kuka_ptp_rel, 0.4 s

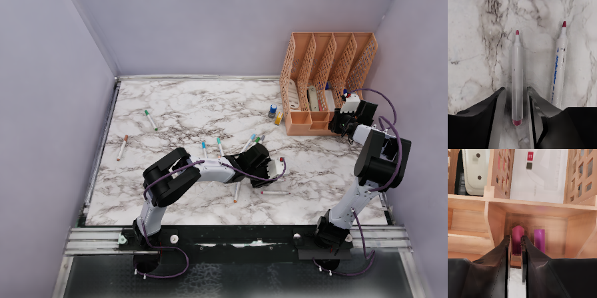R joints -22 109 63 5 -22 -15, 458 -424 51, 78 10 -62, 9 -99 -5, 11. L joints -59 115 65 5 19 20, 219 -129 19, 7 -74 -67, -100 -7 -3, 25. Camera -160 44 959, 48 -1 -88, -1 -100 0

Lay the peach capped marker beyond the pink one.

R: PTP_REL {A1 -0.13, A2 -0.27, A3 -0.13, A4 -0.22, A5 -0.27, A6 -0.07}
R: GRIP(24.5)
L: PTP_REL {A1 -3.81, A2 -13.28, A3 -3.55, A4 -7.57, A5 -25.82, A6 -24.22}
L: GRIP(25.9)
